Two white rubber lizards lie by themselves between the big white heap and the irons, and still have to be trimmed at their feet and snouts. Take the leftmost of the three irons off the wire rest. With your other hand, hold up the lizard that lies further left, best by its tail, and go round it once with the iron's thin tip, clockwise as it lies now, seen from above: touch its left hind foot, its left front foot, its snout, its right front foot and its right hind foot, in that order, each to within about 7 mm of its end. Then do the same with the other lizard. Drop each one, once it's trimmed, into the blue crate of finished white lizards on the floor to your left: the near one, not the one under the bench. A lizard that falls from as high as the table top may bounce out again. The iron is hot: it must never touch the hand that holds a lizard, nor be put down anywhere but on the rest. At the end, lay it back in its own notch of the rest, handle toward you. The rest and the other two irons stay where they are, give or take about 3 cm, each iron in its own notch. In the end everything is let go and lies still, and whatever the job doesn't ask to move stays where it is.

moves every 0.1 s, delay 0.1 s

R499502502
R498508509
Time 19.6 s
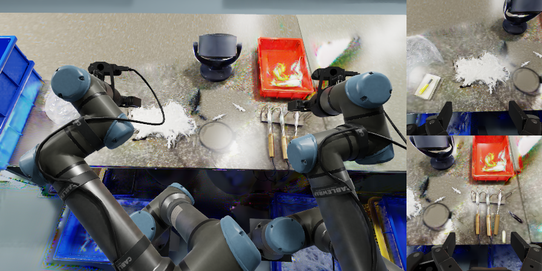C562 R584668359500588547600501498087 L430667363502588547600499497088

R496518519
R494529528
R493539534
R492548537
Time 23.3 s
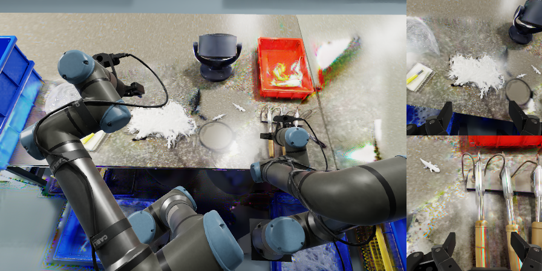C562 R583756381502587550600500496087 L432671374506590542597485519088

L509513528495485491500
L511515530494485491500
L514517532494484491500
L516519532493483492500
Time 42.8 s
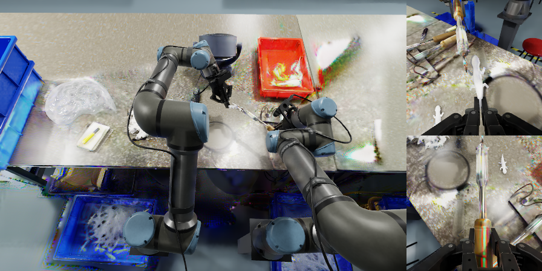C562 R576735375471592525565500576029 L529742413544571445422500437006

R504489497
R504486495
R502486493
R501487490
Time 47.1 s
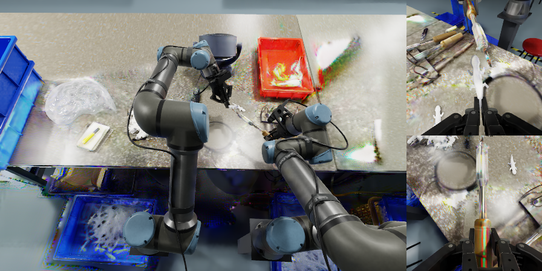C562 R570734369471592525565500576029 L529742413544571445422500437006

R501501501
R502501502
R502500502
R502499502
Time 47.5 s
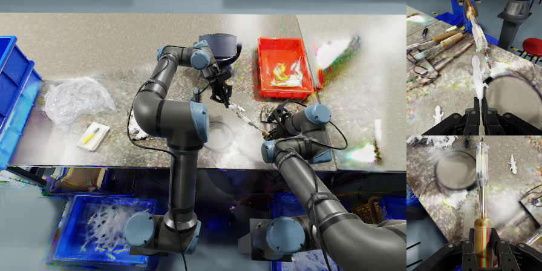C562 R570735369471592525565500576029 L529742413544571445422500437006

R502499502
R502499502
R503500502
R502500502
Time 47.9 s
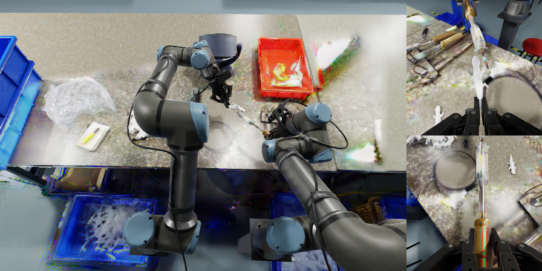C562 R571735369471592525565500576029 L529742413544571445422500437006

R502500502
R502499503
R502499503
R502499502
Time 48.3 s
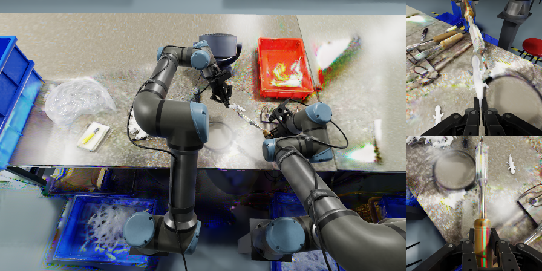C562 R571735370471592525565500576029 L529742413544571445422500437006

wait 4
R499500499
R497501497
R494504499
R493506501
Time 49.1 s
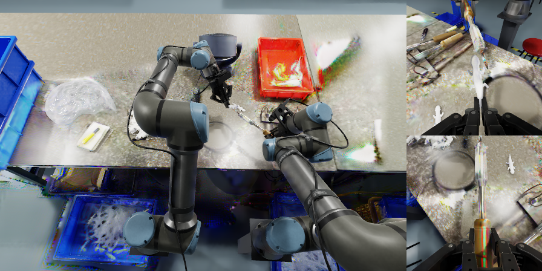C562 R571735370471592525565500576029 L529742413544571445422500437006

R492507503
R493506502
R494505501
R496505501
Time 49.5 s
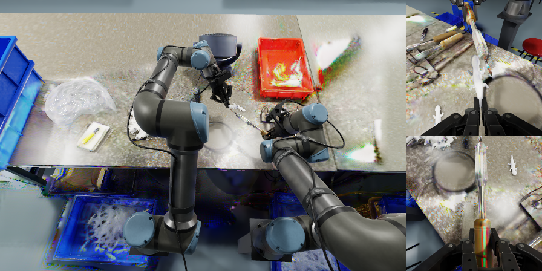C562 R568737371471592525565500576029 L529742413544571445422500437006

R496505502
R496506503
R496505502
R497504502
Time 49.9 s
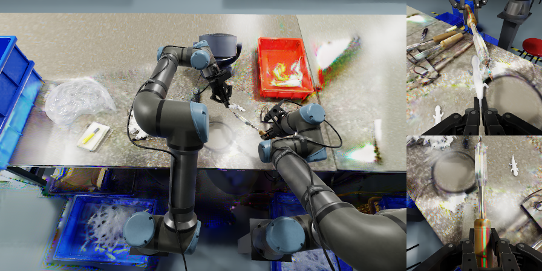C562 R567738372471592525565500576029 L529742413544571445422500437006

R497504501
R497504502
R497503501
R498503501
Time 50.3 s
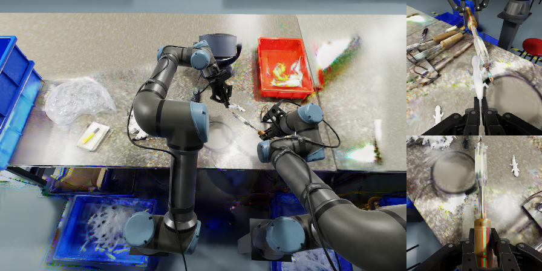C562 R566739373471592525565500576029 L529742413544571445422500437006

R499502501
R500502501
R501501501
R502500502
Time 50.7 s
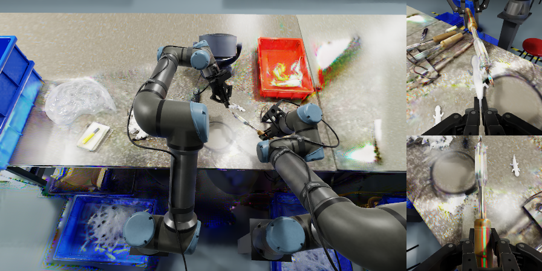C562 R566740373471592525565500576029 L529742413544571445422500437006

R502500502
R502500502
R501501501
R502500502
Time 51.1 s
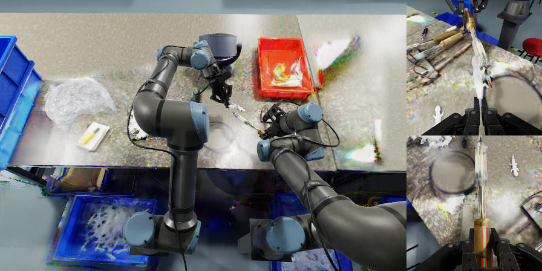C562 R567740374471592525565500576029 L529742413544571445422500437006

R501501502
R502500502
R502501502
R502500502
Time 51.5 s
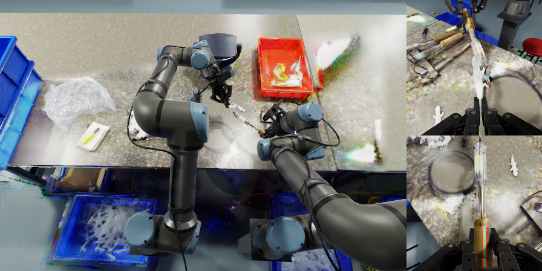C562 R567740374471592525565500576029 L529742413544571445422500437006

hold
hold
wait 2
R502498492500503500490
R506494471500509500490
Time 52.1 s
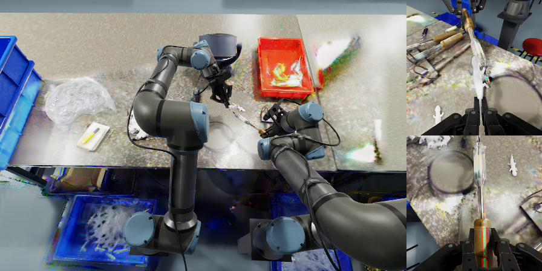C562 R568740374471592525565500576029 L529742413544571445422500437006

R513493447500517500490
R517497433500521500490
R518505437500521500490
R513507455500515500490
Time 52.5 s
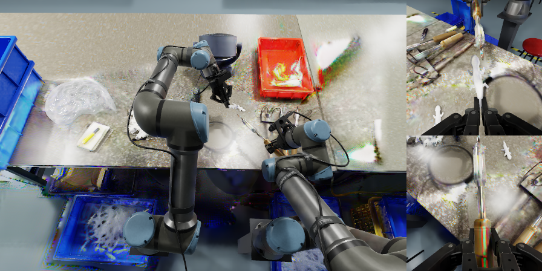C562 R572739357476592531579500561029 L529742413544571445422500437006

R506505478500507500490
R501502494
hold
hold
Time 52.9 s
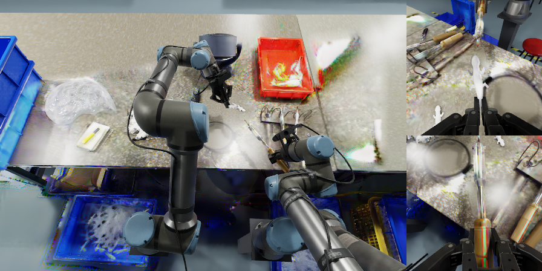C562 R575740348479592533585500553029 L529742413544571445422500437006

hold
L495500502
L480499507501497501495
L457498514503494502495
L432498520504489504495
L410496522506487505495
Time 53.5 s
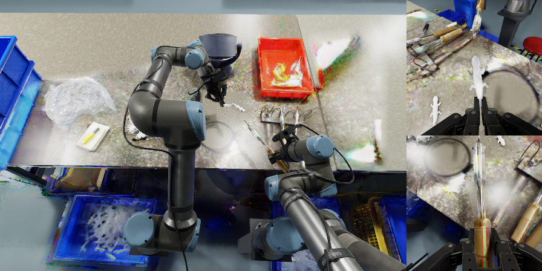C562 R574740348479592533585500553029 L520742417546572448425500434006

L390496520506483506495
L373495514507481507495
L359495504507478509495
L349496491507477511495
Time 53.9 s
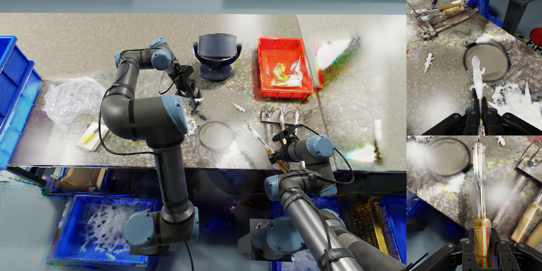C562 R574740348479592533585500553029 L480741423549579464440500420006

L400497490504484507495
L398497479504483508495
L385498465504480510495
L398498467503482509495
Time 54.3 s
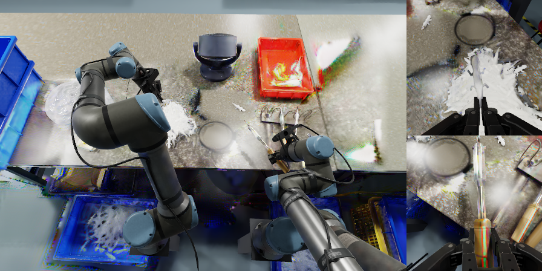C562 R574740348479592533585500553029 L437740418546586480461500408006

L402498458502482509495
L396499442502479510495
L407499446502481509495
L417499438501481510495
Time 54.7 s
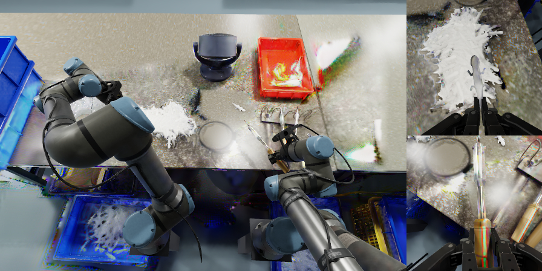C562 R574740348479592533585500553029 L397740401538592494486500401006

L416500424500478511495
L425500431500480510495
L437500429499481509495
L441501418498480510495
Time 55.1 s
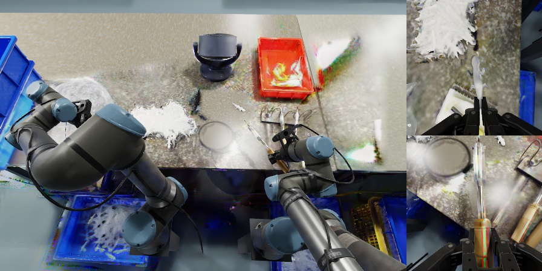C562 R574740348479592533585500553029 L370740377527596503510500401006

L428503385497472513495
L445503390496473512495
L460503397496475511495
L472502408495478510495
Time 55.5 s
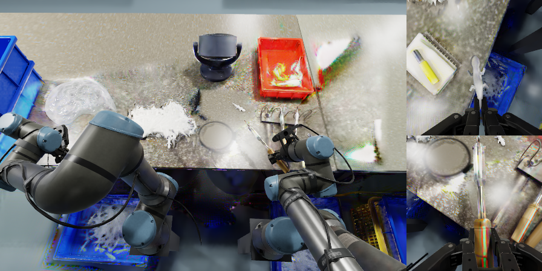C562 R574740348479592533585500553029 L349742341512599505540499408006

L482502420496482508495
L489502436496485506495
L495502453497489504495
L498501472498493503495
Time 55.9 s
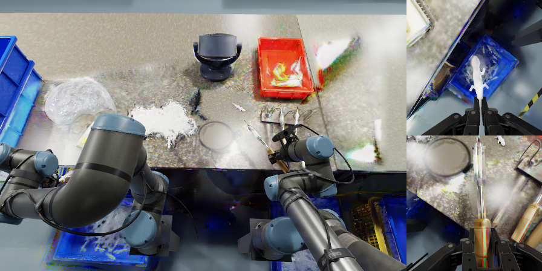C562 R574740348479592533585500553029 L342743314502600501559500419006

L499500488499497502495
L500500497
hold
hold
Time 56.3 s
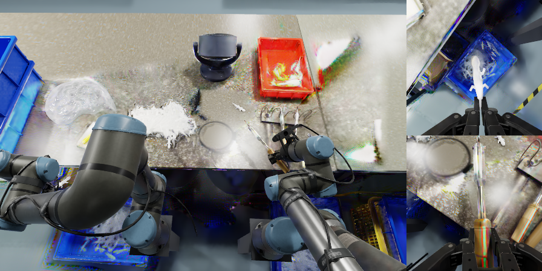C562 R574740348479592533585500553029 L341743309500600500563500422006

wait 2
L498501500
L492505499
L483513497500499499495
L472521495500498499495
L464530494500497500495
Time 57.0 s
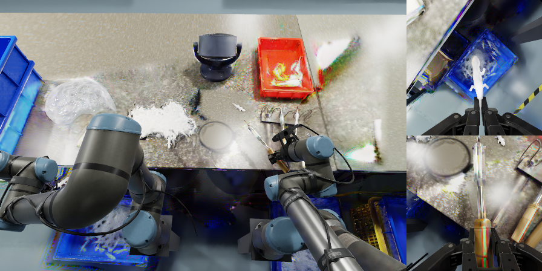C562 R574740348479592533585500553029 L338745308500600500563500422006

L458538492500496500495
L454548490500496500495
L451557487500496500495
L450568485500496500495
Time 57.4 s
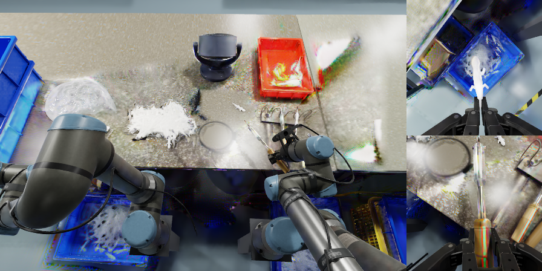C562 R574740348479592533585500553029 L323760306500600500566500425006

L452577483500495500495
L455587481500494500495
L462595480500494500495
L468602478500494499495
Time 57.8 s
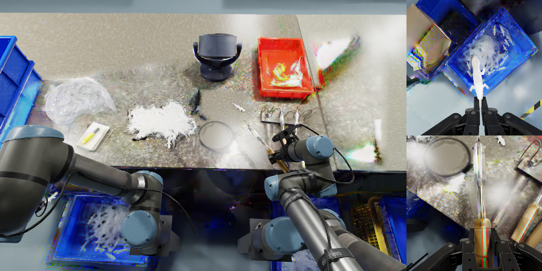C562 R574740348479592533585500553029 L306788300499600500571500429006

L478608477500495499495
L487612477500495500495
L498613478500495500495
L507612479500494500495
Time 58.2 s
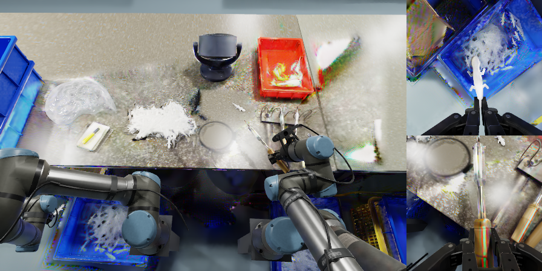C562 R574740348479592533585500553029 L298827292500600500575500434006

L517611481500494499495
L526606483500495500495
L533599485500495500495
L538590488500496500495
